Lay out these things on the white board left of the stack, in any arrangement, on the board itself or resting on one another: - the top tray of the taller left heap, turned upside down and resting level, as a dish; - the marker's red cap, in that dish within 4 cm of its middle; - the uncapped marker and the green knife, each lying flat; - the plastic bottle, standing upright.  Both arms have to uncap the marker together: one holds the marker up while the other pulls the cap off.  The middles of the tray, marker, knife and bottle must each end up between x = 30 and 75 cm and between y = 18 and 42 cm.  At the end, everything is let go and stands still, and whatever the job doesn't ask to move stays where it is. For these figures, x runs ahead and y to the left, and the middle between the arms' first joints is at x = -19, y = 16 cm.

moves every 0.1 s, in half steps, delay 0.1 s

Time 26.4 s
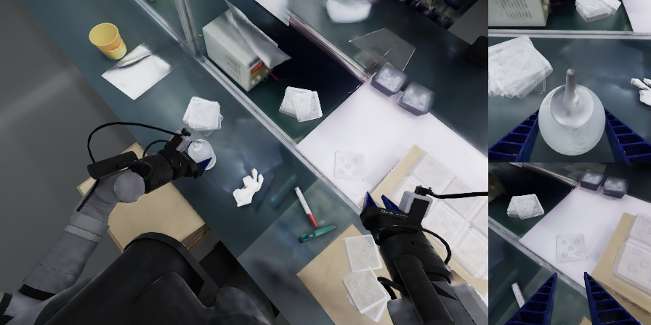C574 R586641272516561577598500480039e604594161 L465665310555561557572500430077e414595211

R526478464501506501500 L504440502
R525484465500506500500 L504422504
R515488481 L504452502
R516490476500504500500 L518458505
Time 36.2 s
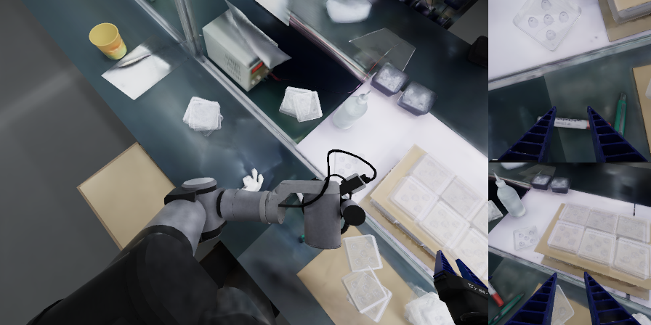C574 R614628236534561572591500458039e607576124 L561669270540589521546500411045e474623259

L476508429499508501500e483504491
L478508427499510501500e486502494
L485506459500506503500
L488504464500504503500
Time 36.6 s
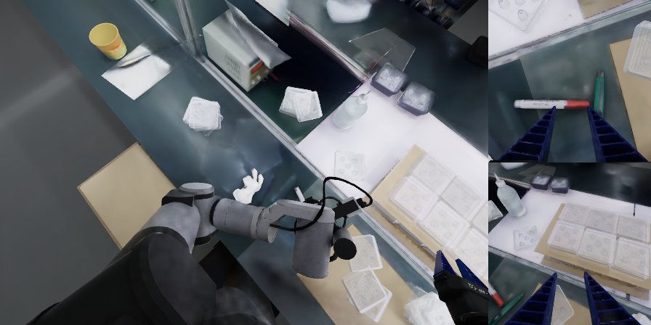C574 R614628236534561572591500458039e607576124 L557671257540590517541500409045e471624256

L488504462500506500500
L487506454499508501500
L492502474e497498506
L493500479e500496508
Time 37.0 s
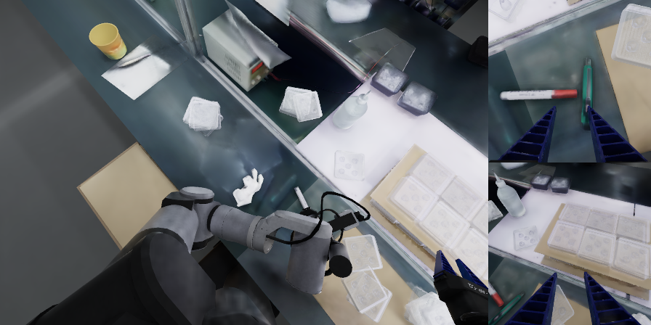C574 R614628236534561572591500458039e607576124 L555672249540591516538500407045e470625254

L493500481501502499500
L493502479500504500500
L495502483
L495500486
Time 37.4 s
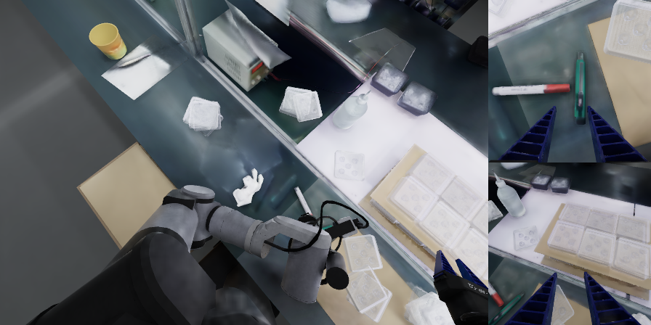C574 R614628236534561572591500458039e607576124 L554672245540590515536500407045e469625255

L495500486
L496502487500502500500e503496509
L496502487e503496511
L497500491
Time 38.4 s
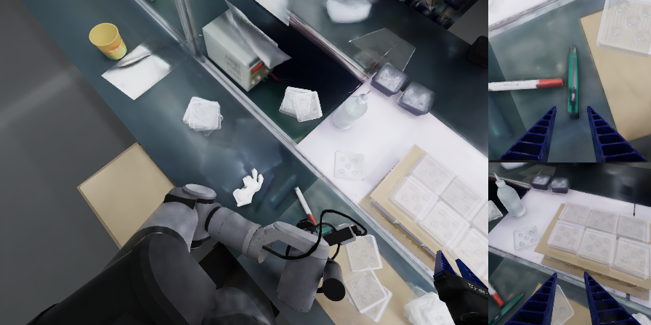C574 R614628236534561572591500458039e607576124 L553673242540590515535500406044e469625255

L510560502
L510560502
L506544500
L500530500
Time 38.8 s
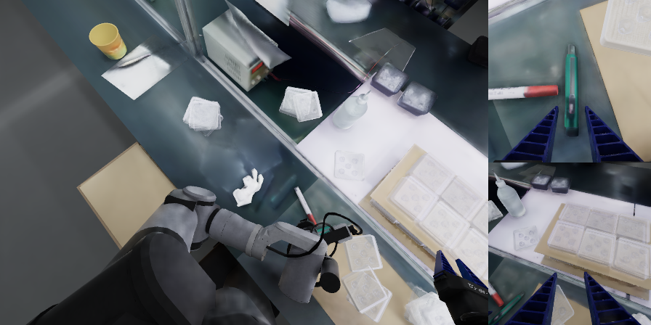C574 R614628236534561572591500458039e607576124 L555684242540590515535500406039e469625254

L500514500500500500462
L500506500500500500462
L500502500500500500475
L500502500500500500482
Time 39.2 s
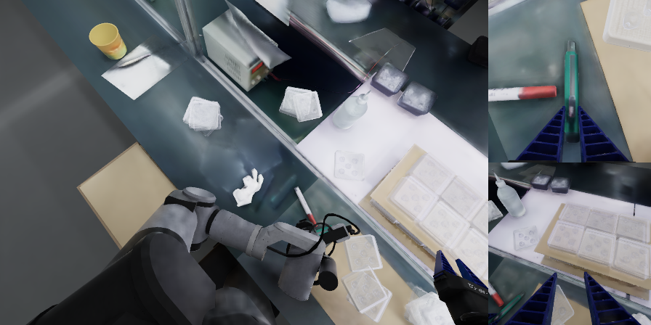C574 R614628236534561572591500458039e607576124 L555686242540590515535500406019e469625254

L500500500500500500482
L500500500500500500482
L504462518500498500490
L508424537
L517432558501494499490
L517462564501492499490
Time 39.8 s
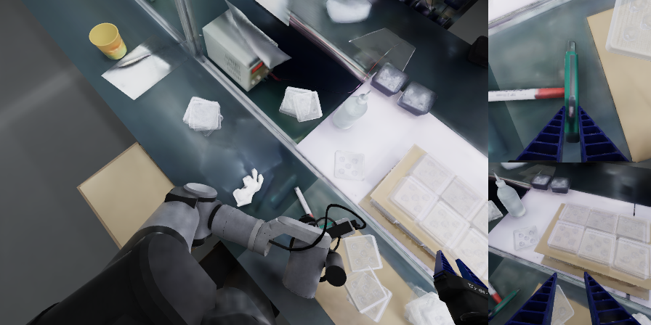C574 R614628236534561572591500458039e607576124 L556678246539591515536499407019e470624257

L513484571500490500490
L514492572500488500490
L514496572501488499490
L514496570501488499490
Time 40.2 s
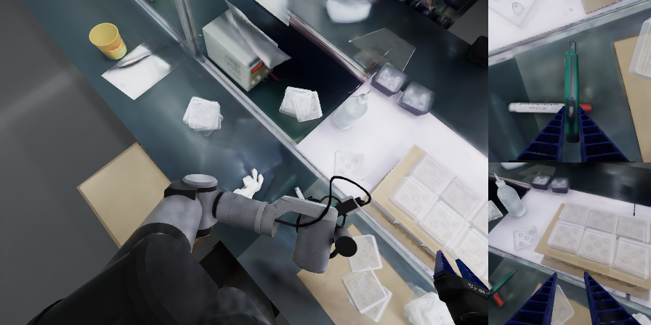C574 R614628236534561572591500458039e607576124 L558675258538591517542499409019e472622261

L513496571501488501490
L514496572501490501490
L514496572501490499490
L513496571500488500490
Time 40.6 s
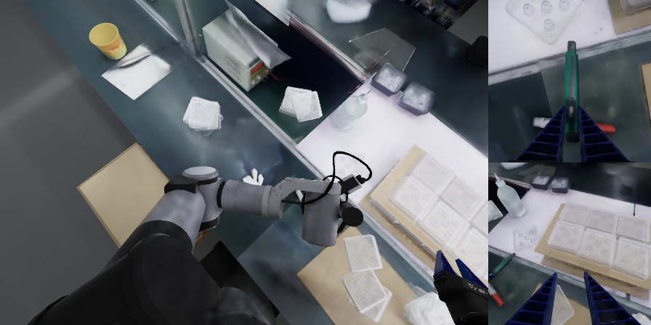C574 R614628236534561572591500458039e607576124 L561675272537591520549500413019e474620265

L514496570500488500490
L515494571501488499490
L513496571500488500490
L513496571500488500490
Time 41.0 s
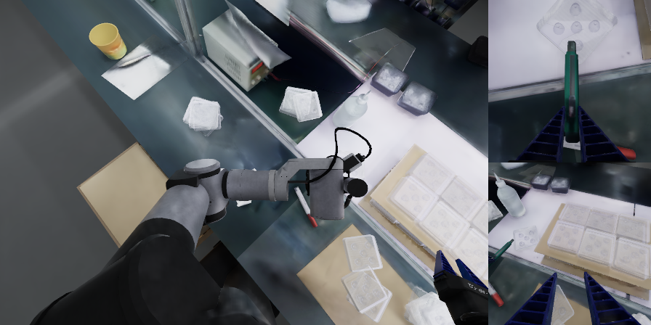C574 R614628236534561572591500458039e607576124 L564674287535591523556500417019e478617269

L513494571500488500490
L513494571500490500490
L514496572501490499490
L513498571501488499490
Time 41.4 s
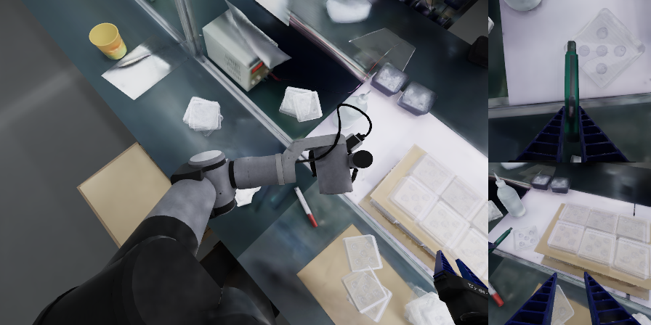C574 R614628236534561572591500458039e607576124 L567674301533591526562499422019e482614273

L514510561500490500490
L517518553500492500490
L512518533
L511520520
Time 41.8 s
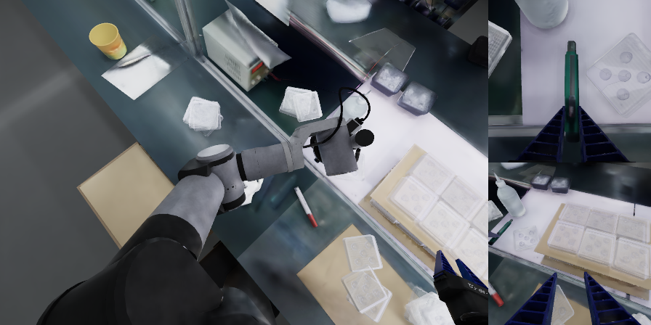C574 R614628236534561572591500458039e607576124 L569676312532591528567500426019e486611275

L511522512
L508522509
L507518507
L506514506
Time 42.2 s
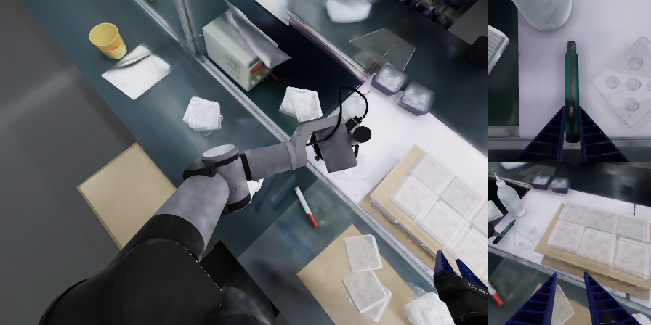C574 R614628236534561572591500458039e607576124 L571681315532591528568499426019e490610274

L507512504
L506506503
L504506502
L503508503
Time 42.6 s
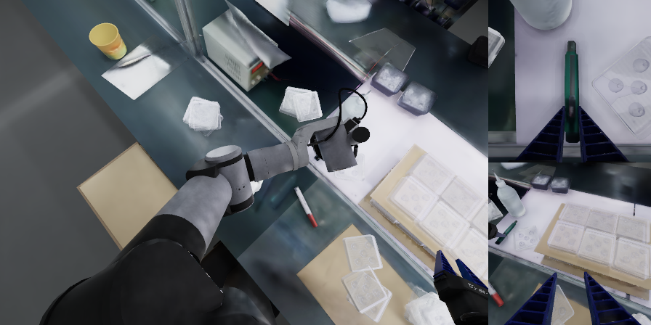C574 R614628236534561572591500458039e607576124 L572683316531591528568499426019e491610274

L501512501
L501508501
hold
hold
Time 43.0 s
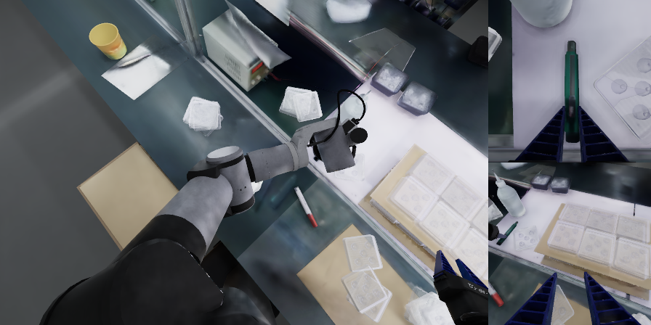C574 R614628236534561572591500458039e607576124 L572685316531591528568499426019e492610274

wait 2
L503498500500500500515
L501498499500500500515
L500500500500500500513
hold
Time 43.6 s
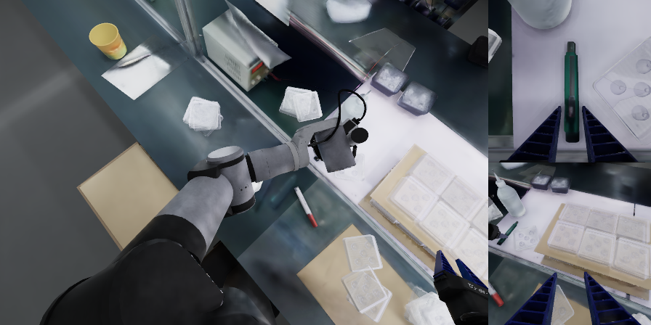C574 R614628236534561572591500458039e607576124 L572685316532591528568500426032e492610274

hold
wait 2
L490460487499496501500
L482420478499492501500
L487428466499482499511
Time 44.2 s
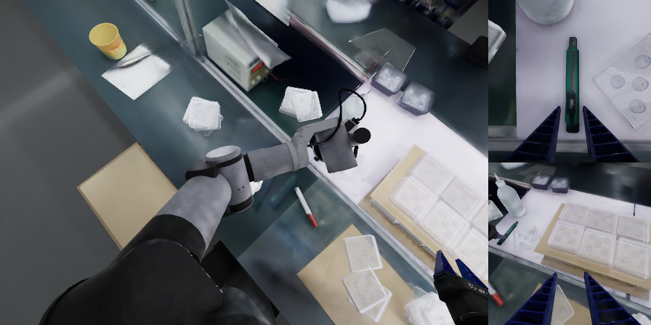C574 R614628236534561572591500458039e607576124 L570680314529591528569500428033e491610274

L483462453496470501511
L481488443494466503507
L486492447494466503500
L484498446494466503500
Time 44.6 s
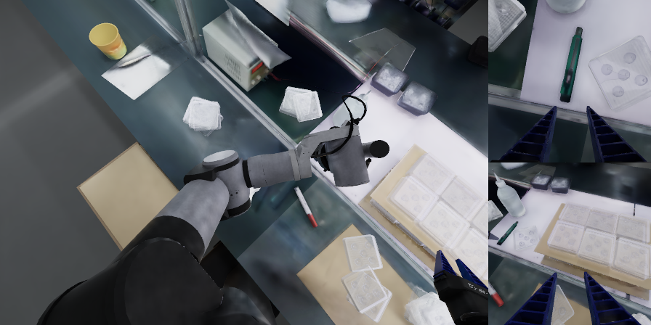C574 R614628236534561572591500458039e607576124 L566673307523592531582499443043e489612272

L486498447494466503500
L484500446494466503500
L483498447494464503500
L483498447496464501500e507502490
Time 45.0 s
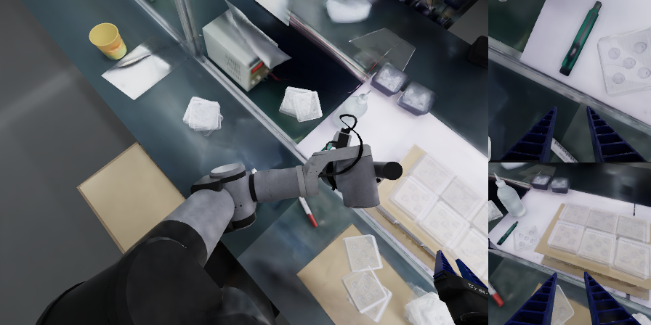C574 R614628236534561572591500458039e607576124 L563673296512594532594499466043e493616266

L483498447496464501500e506500497
L483496450499466501500
L486496447499466499500
L484498446497466500500
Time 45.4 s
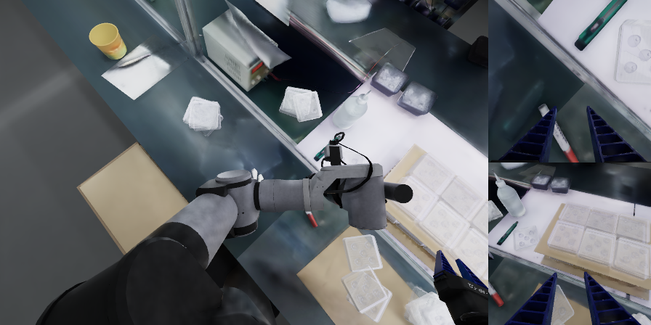C574 R614628236534561572591500458039e607576124 L559673286502595531600500493043e495617263

L483496453501466501500e513446571
L485492464504470502500
L488496462501478501500
L489496471503480500500
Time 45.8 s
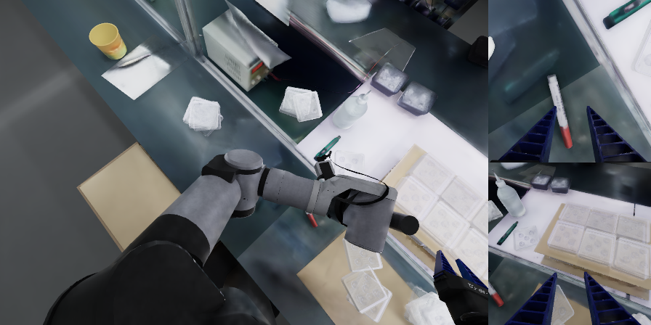C574 R614628236534561572591500458039e607576124 L555673273494595529598500522043e497609272

L495496486503490500500
L496498490500492500500
L495498489500488500500e510482513
L495498486501490501500e511478514
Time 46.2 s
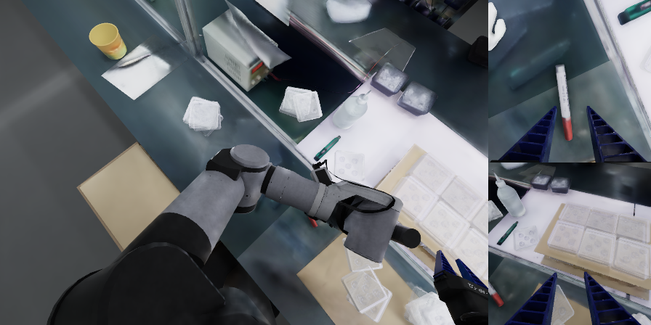C574 R614628236534561572591500458039e607576124 L553673269491595529595500532043e499607273

L499496490503494500500
L497498489500492500500
L496498487500492500500
L496498487500492500500e511478514
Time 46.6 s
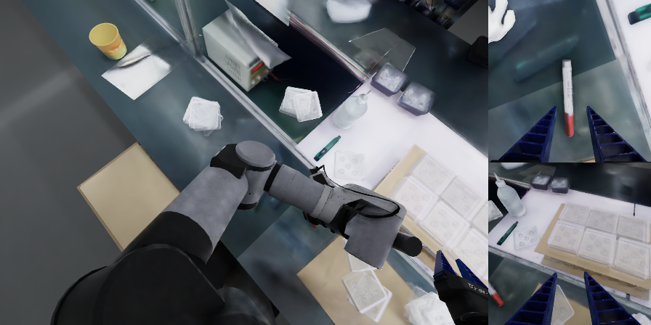C574 R614628236534561572591500458039e607576124 L552673267489595529593500537043e501605274

L496498490500494500500e511472520
L504496502
L503500500
hold
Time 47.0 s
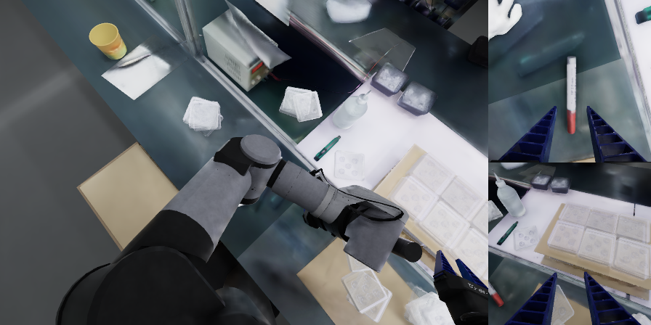C574 R614628236534561572591500458039e607576124 L551672266487595528591500541043e502601276

hold
hold
L497522503500500500488
L496546507500500500488
L490560510500500500492
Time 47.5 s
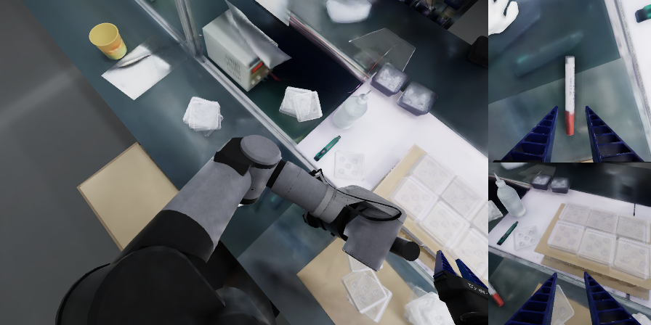C574 R614628236534561572591500458039e607576124 L552674266488595528591499541039e502601276

L490560510e497500503
L491544505e503492506
L497524508
L500510503500500500468
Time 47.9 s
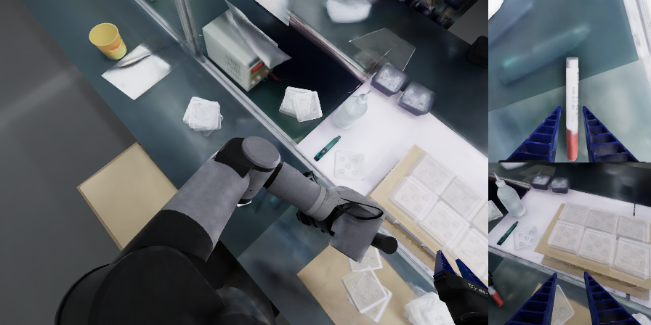C574 R614628236534561572591500458039e607576124 L550685267488595528591499541032e501602276

L500504500500500500468
L500500500500500500481
L500500500500500500485
L500500500500500500485
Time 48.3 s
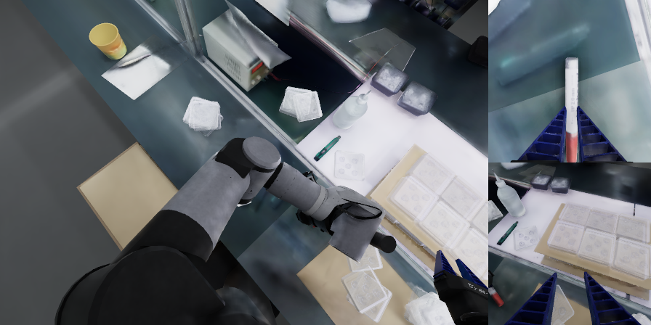C574 R614628236534561572591500458039e607576124 L550686267488595528591499541016e501602276

L500500500500500500485
L500470503500502500490
L503440506499506499490
L510434507500508497490
L515452513500520492490e498456535
L519464517499532490490e489450541
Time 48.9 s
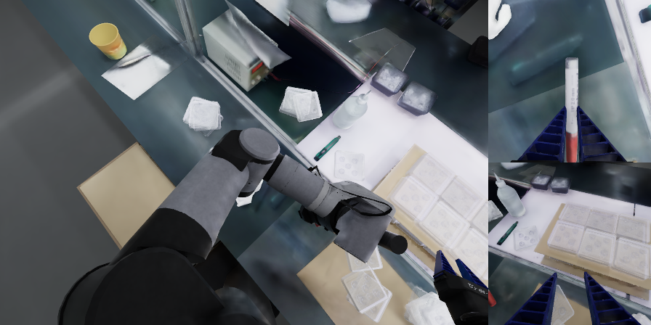C574 R614628236534561572591500458039e607576124 L551678268489595528592499538016e501599279

L522470526500536489490
L522476520499534487490
R478510515505502511500 L519480523499534487490
R457518533512506521500 L521480522497536489490
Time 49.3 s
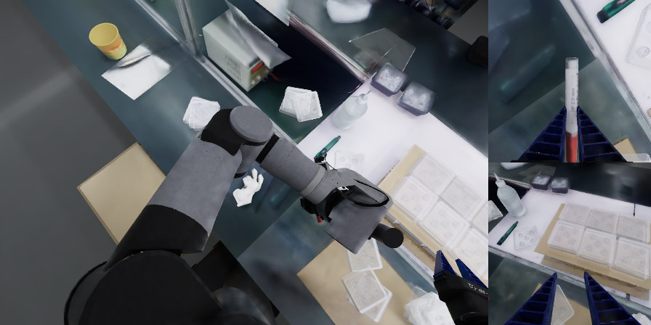C574 R614628236534561572591500458039e607576124 L555672272504596528598492515016e497591287

R447522540516508526500 L522478523499534487490
R447524537514508526500 L524476522497532486490
R447524537514508526500 L524476522496532482490
R448524538515508524500 L522478523495530480490
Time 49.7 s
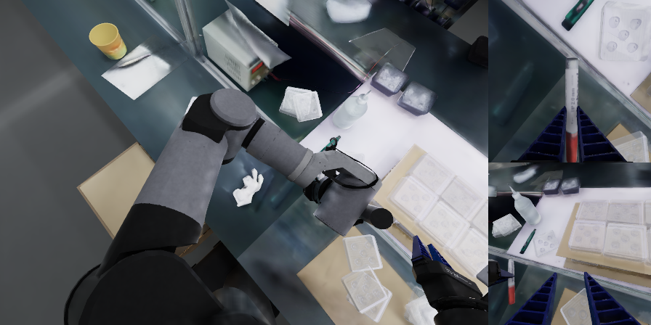C574 R603632244527558577586522454039e604588129 L560667278522595523597481487016e489586292

R447526537514508526500 L521478522495528480490
R447526537514508526500 L524478522492526480490
R448524538516508526500e452568516 L522478523489524477490
R447526537515508527500e445568514 L521478527489522474490
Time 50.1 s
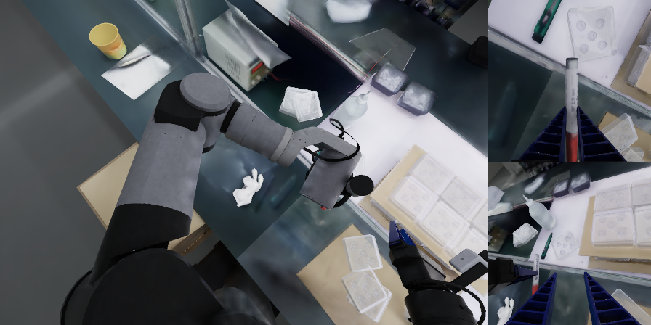C574 R593636252522554581579539453039e599599133 L565663281537592513590468470016e480582296

R450524537514508526500 L519480526488520473490
R450522537514508526500 L522480526488516473490
R447526537514508526500 L519480529488514473490
R447526537514508526500 L519480529486516471490e466508496
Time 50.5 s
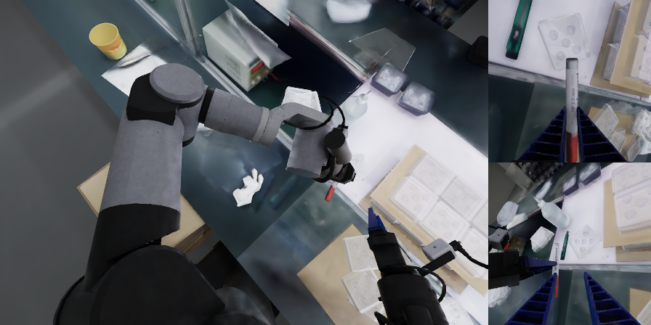C574 R581640261516547587566560455039e587612137 L570658285557582495574446459016e469579297

R451524533512506524500 L518482530486512474490e475516494
R460522527511506520500 L515486527488508479490
R468518522510506516500e446530507 L514488520492508483490
R480514511504502510500e465518503 L507494513496502490490
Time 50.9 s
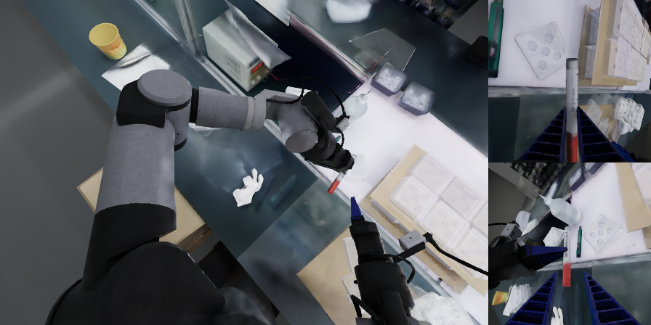C574 R572644268513541590553574458039e577620139 L574654289569570482558431457016e465582296

R487510510503502506500 L505494509496502493490
R487506512504504507500 L508492506495504491490
R483508511504504510500 L507494510495504491490
R487510510504502507500 L503496509496504493490
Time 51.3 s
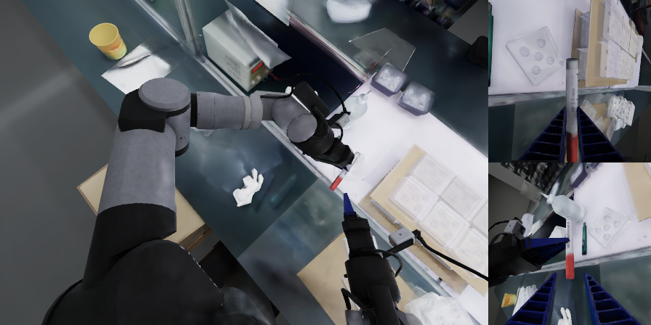C574 R569645270513539591549577460039e571623140 L575653291573565478553426457016e464585295

R489508508 L504496507496502496490
R489508505501502504500 L504496504496502496490
R489506505503502506500 L504496504497502494490
R490508507503500506500 L503498506497502494490
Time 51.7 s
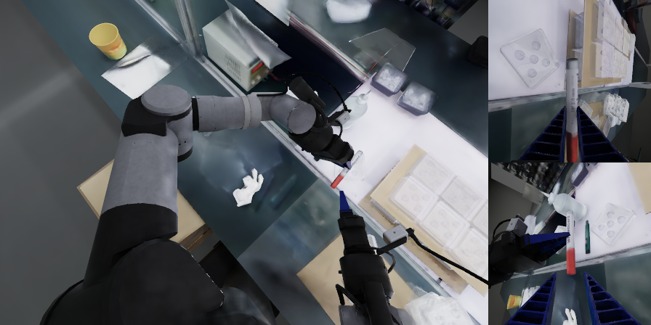C574 R567646272513537592545580461039e567624141 L576652292575561474548423458016e465588294

R491506505 L503496506
R494504503 L501498504
L500498500
hold
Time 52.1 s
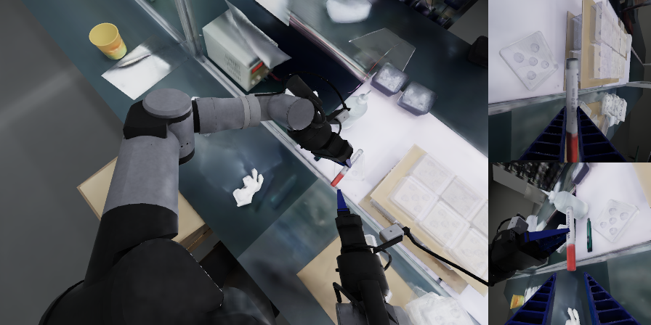C574 R565647272512537592544582462039e566624142 L576652293576559473546422458016e465589293

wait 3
R502508520
R505516537
R506520547
R508520545
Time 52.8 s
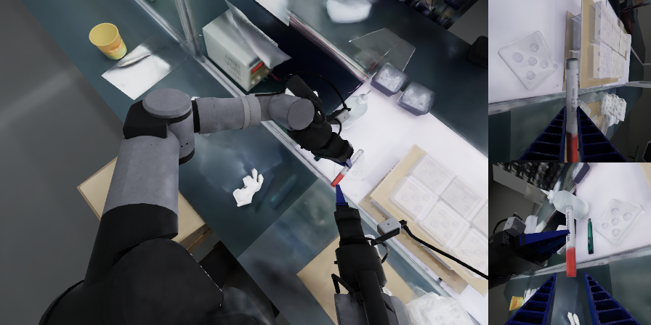C574 R566649277512537592543582462039e566625146 L577652293576559473546421458016e465589293

R506516536500500500494
R505510523500500500494
R504504510500502500462
R504500504501502501465
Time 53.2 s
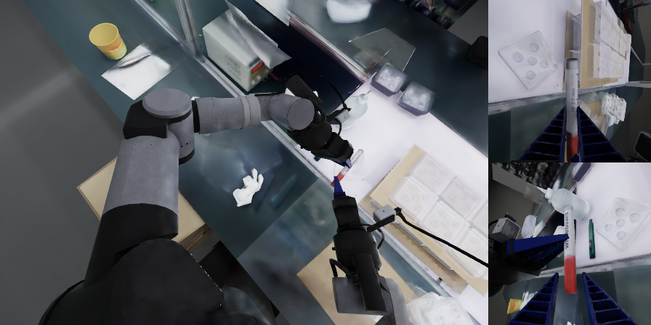C574 R566652283512537592544582462035e566625152 L576652293576559473546421458016e465589293

R503500500501500501479e510496502
R503500500500500500485e513496502
R503502500499500499485
R503502500499500499485
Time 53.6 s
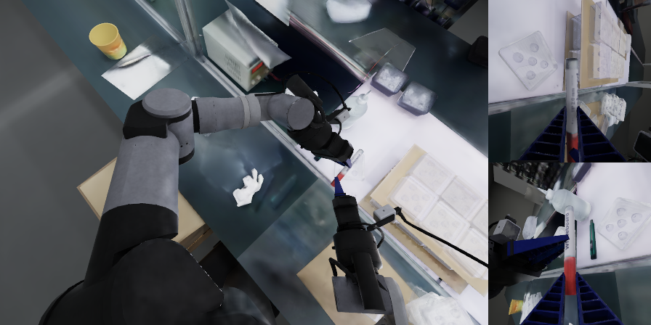C574 R566652284512536592543582462016e567625152 L576652293576559473546422458016e465589293

R495500491
R486500483
R478500474
R472500474 L503498509
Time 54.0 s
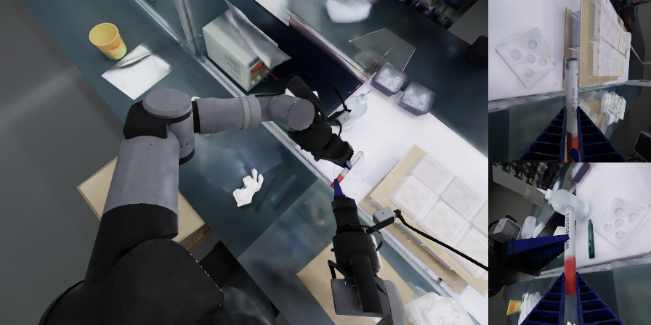C574 R566652282513537592543581462016e566625151 L576652291576559471546421459016e465589293

R471500478 L502498517
R486500488 L501498507
R489500491
R489500488e507498490
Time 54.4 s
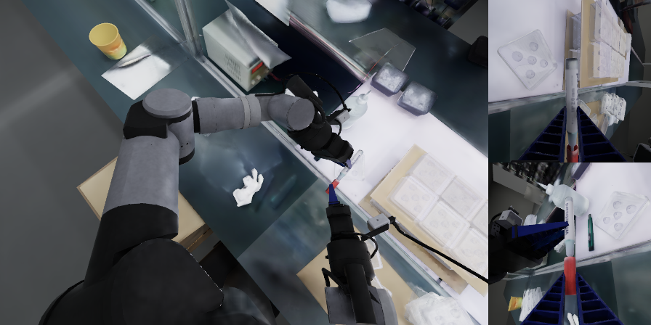C574 R562652278512536592543582462016e563626147 L576652292576559473546421459016e465589293

R488500487e507498490
R490500490
R490500490
R490500490
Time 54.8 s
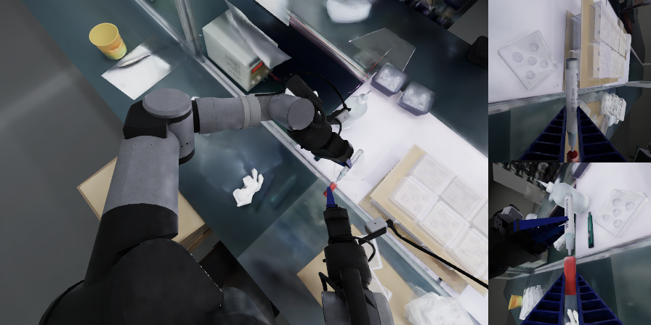C574 R560652277512537592543582462016e563626145 L576652293576559473546421459016e465589293

R489500491
R492500494
R494500497
hold
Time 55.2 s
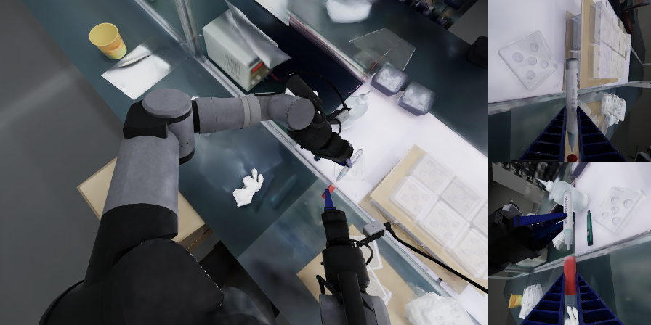C574 R559652275512537592543582462016e562626144 L576652293576559473546421458016e465589293

hold
hold
hold
hold
hold
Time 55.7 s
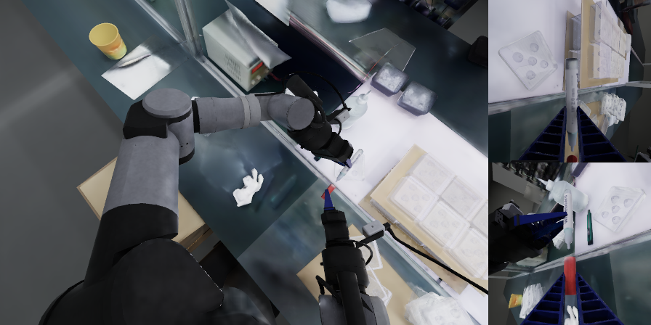C574 R559652275512537592543582462016e563625144 L576652293576559473546421458016e465589294

R522508506493492487490 L495512515508502509490
R544518511486486474490 L491522534518504519490
R556522515485484467490 L488524542524504525490
R551524518484482469490 L488526539524504525490
R548526524484484469490 L486526538524504525490
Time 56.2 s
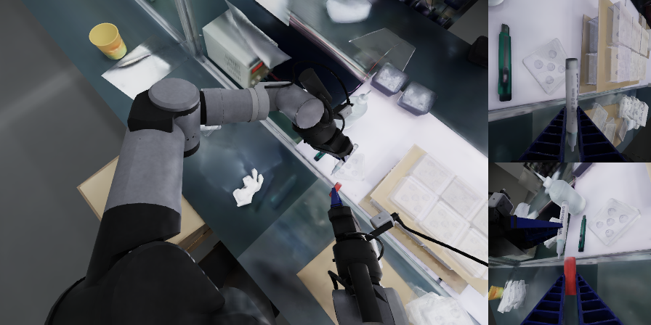C574 R565655277510541590557572461016e573622148 L575655299569569479553432450016e468585295

R543524531484484469490 L488526539524502525490
R536526532484482469490 L489526538524504525490
R539524535485484467490 L488526537524504525490
R536524535484484469490 L488526539524502525490
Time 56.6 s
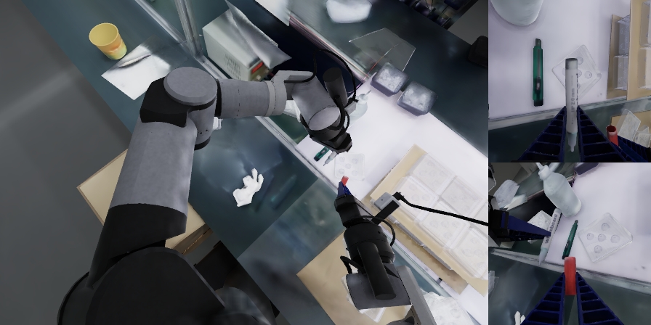C574 R574660283509550586578549463016e586614160 L572661308553584493563455437016e477580297

R532524536484484469490 L488526539524504525490
R533522540484484469490 L486528538522504526490
R530526540484484469490 L486528541522502526490
R533524540484484469490e494472564 L488532542522502523490
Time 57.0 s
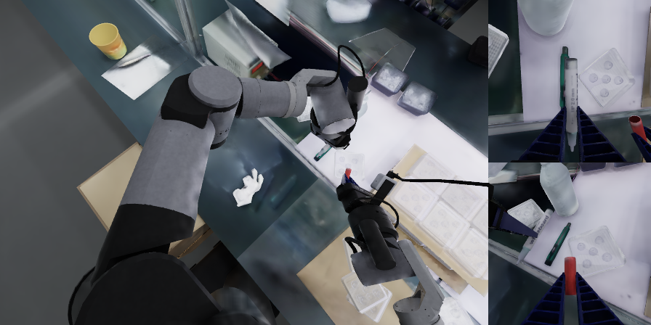C574 R581665291511558581591526469016e590607173 L570667317537593507567478429016e486579296

R532528539484484469490 L486536544522502523490e549518478
R532538539486488474490 L489544535517500517490
R528544532489490480490 L497546525510500510490
R522536517493494487490 L495536518504500507490
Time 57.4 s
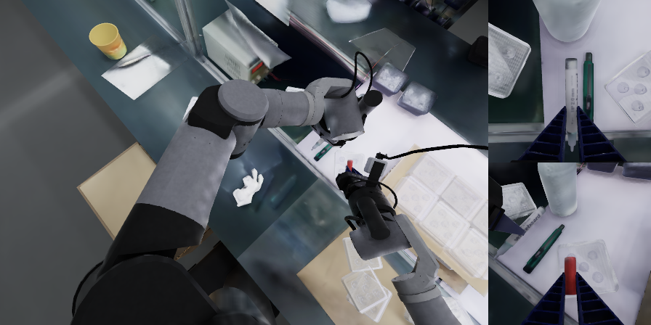C574 R586671299515563576597504478016e587602185 L568674324525595519568497426016e495581292

R515530510497498494490 L495530513
R508532509 L500526508
R506530506 L500526506
R508524503 L498522504
